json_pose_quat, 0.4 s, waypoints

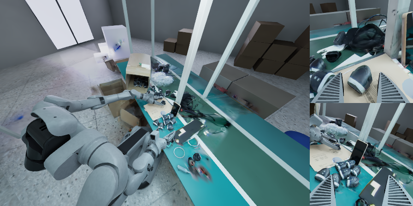R 356 -255 186, 92 1 -40, 14 -94 31, 119. L 723 -41 54, 56 -70 -45, -80 -59 -8, 82. Camera -2 -358 871, 59 33 -73, 50 -87 1
{"right": {"position": [0.356, -0.255, 0.186], "rotation": [0.091, 0.823, 0.144, 0.542], "gripper": 0.119}, "left": {"position": [0.723, -0.041, 0.054], "rotation": [0.205, 0.751, -0.403, 0.481], "gripper": 0.082}}

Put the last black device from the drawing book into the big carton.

{"left": {"position": [0.727, -0.049, 0.041], "rotation": [0.182, 0.774, -0.358, 0.491], "gripper": 0.083}}
